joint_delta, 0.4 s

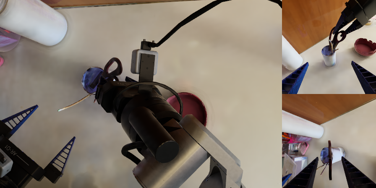R joints -21 -19 28 -122 -28 70 -34, 388 33 161, 54 56 -63, 2 -76 -65, 57. L joints 36 45 -8 -141 53 17 125, 290 158 186, 76 -54 -36, -61 -78 -14, 103. Camera 303 -200 861, 7 24 -97, 2 -97 -24

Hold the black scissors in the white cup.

R475497515552491467501444
